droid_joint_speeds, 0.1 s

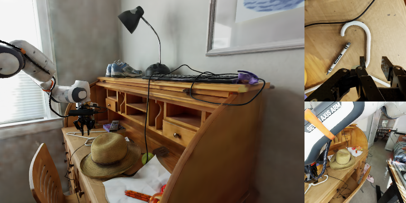R joints 9 53 16 -76 -17 126 -20, 691 249 60, -2 -2 -100, -73 68 0, 28. Camera 235 -677 451, 77 62 -18, 63 -78 0

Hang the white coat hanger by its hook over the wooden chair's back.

[0.02, 0.09, -0.03, 0.03, 0.00, 0.06, 0.00, 0.66]
